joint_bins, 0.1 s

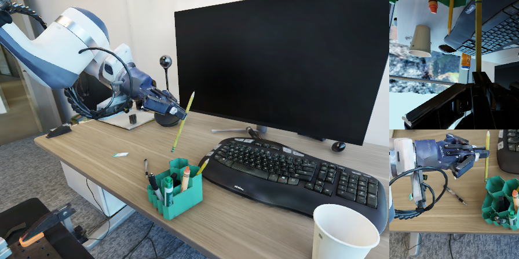R joints 42 25 -24 -117 -64 121 125, 619 18 224, 33 -79 -52, 89 45 -10, 6. Camera 258 -332 388, 70 60 -38, 64 -77 -4

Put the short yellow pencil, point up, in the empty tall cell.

128 130 127 129 128 127 134 0
